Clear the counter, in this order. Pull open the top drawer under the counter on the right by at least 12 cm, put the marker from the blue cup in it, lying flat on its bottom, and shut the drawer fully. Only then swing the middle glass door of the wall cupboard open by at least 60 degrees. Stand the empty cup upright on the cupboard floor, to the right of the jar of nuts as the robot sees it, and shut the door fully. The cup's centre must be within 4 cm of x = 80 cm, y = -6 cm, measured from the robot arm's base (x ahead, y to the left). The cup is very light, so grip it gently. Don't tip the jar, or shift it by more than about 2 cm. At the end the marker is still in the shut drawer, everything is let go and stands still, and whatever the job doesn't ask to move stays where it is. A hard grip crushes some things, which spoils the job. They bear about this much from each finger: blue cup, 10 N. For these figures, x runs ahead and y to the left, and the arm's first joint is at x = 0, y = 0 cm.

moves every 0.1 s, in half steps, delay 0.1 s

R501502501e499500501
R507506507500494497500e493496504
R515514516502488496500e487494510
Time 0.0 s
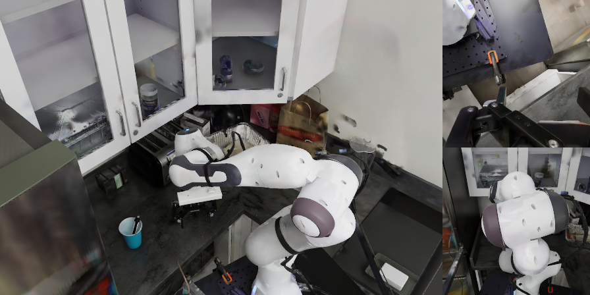C541 R480787465506595470403498474088e563684411

R527522529503480492500e477490516
R540530542502472487500e465484524
R551538554502464484500e455480534
R558542564499456482500e446478542
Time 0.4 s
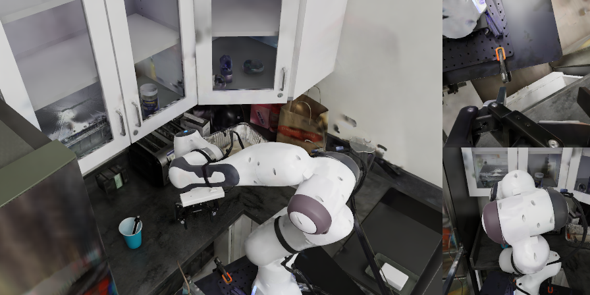C541 R484790468514595472407503464088e560683414

R564546571496448479500e438476553
R570548577494440476500e432476562
R574550581489434474500e427478571
R580552584484430474500e424480580
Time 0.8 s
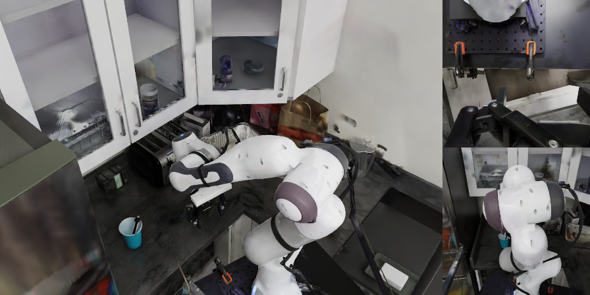C541 R497798479534591477424512436088e551680422

R582552587477424472500e424484591
R586554589470420471500e423488600
R585556590463416472500e425494610
R585558590456414473500e429500617
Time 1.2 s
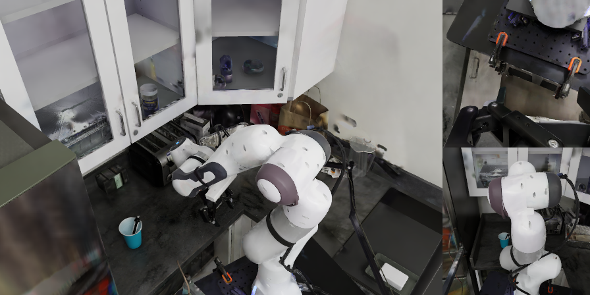C541 R510805490553583483453512413088e543678432

R582560590450412473500e434508623
R581564589443410474500e440516628
R577568587436410475500e445524631
R574574584431410477500e451532634
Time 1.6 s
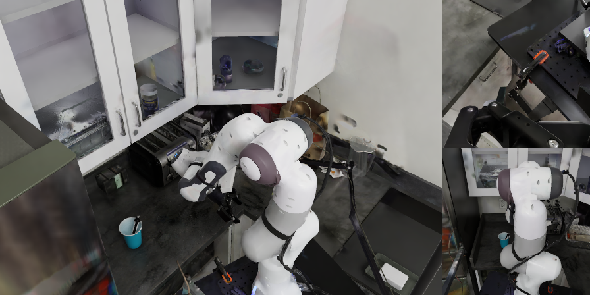C541 R524814502570571490497490401088e535679449

R567578580427412478500e459540635
R559584574424412481500e469546636
R552592569420414482500e482554635
R545598562420416485500e489560631
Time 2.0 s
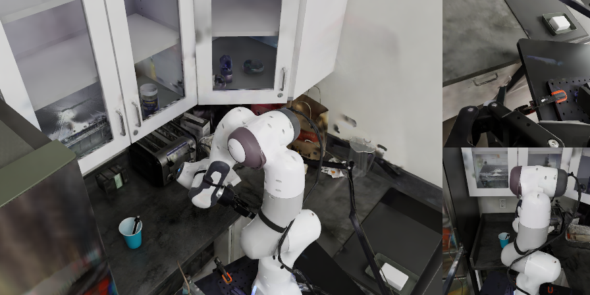C541 R535824513580560501536453419088e530685467

R537602553418420486500e496566627
R530606546418422489500e503568620
R520608539420424491500e509572612
R515610533422428493500e518574604
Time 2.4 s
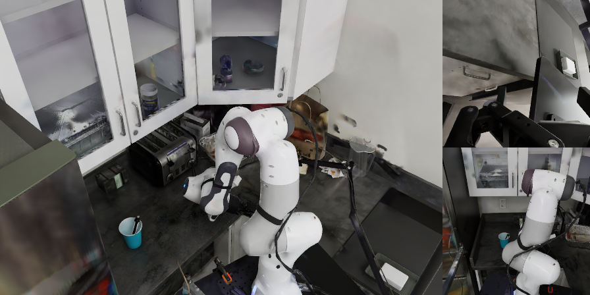C541 R542839520582556511555425464088e529693483

R509608524427430495500e521574595
R502606517431434497500e526572586
R498602510436440500500e529570577
R494596505442444500500e531566567
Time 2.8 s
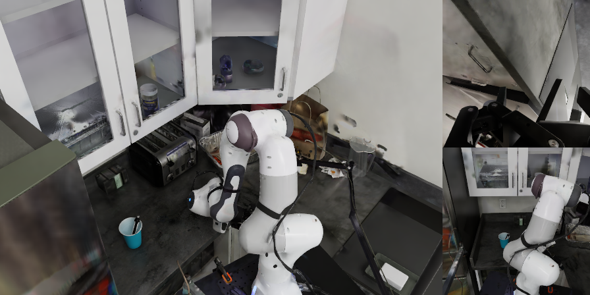C541 R544854522580558518556418512088e531703496

R489588502446448501500e531562559
R487578501453454503500e530556549
R487568498459460503500e527548540
R487556498467466503500e525540532
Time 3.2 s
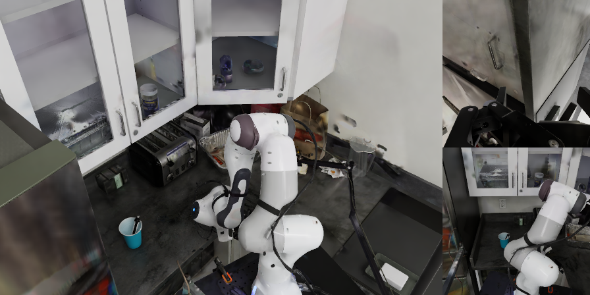C541 R543865522575562522549425544088e534711504

R487542498474474502500e522530523
R489530500481482504500e518520516
R491518503489488502500e514512509
R493508504493492504500
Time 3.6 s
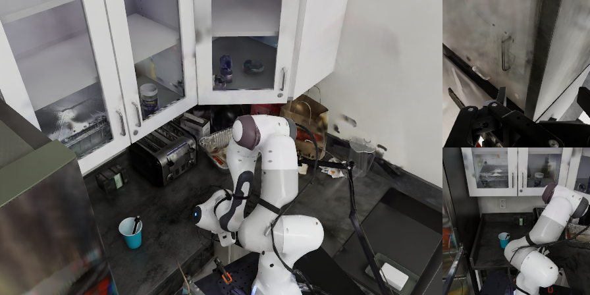C541 R542870521573565523544430556088e536716507

R496504504494494503500
R497502503497496503500
R497502503
hold
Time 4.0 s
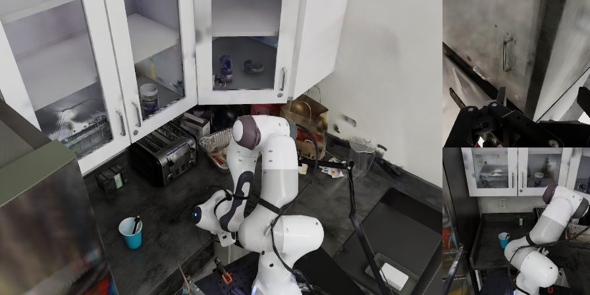C541 R542871521572565524544431557088e537716507

hold
hold
hold
hold
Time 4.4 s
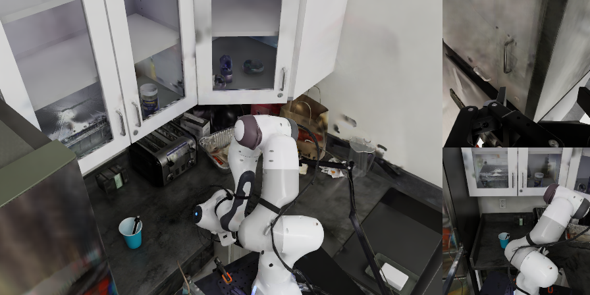C541 R541871521571566524544432558088e538716507

hold
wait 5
R513516502497502497490
R524534502496504493491
R541558505493508490478
